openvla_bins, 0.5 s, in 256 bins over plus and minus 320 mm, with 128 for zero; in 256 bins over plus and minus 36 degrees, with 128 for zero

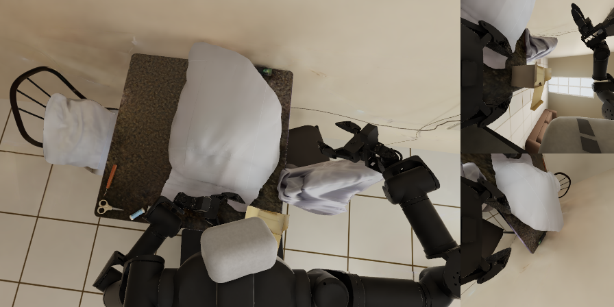R 344 -79 1133, -55 -44 71, 74 -66 17, 92. L 54 243 1202, 93 29 25, -22 94 -25, 92. Camera 1278, 0 -26 -97

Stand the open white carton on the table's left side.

128 128 128 128 128 128 255 131 129 128 128 128 128 254
